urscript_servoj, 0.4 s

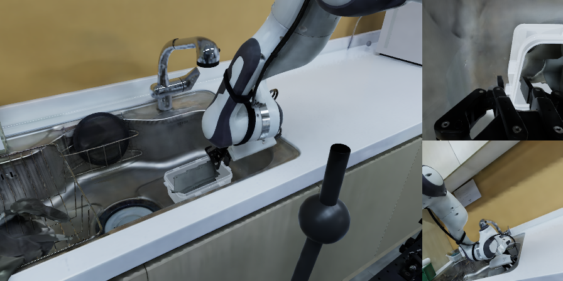R joints 6 42 -4 -117 16 176 -11, 654 0 172, 30 -1 -95, 3 100 0, 31. Camera -5 475 759, 71 -47 -53, -55 -83 0
servoj([0.1047, 0.7259, -0.0668, -2.0341, 0.2833, 3.0726, -0.1972])
rq_move(166)

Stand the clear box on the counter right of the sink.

servoj([0.1245, 0.7484, -0.0801, -2.0140, 0.2793, 3.0774, -0.1810])
rq_move(255)
